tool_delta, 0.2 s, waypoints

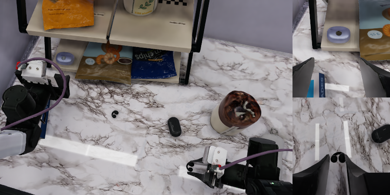R 135 701 84, -88 39 28, 29 -2 96, 27. L -298 690 370, 11 19 97, 99 0 -12, 80. Camera 777, 0 92 39, 100 0 0

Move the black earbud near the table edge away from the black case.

R504464490507470503494 L500500500500500500501
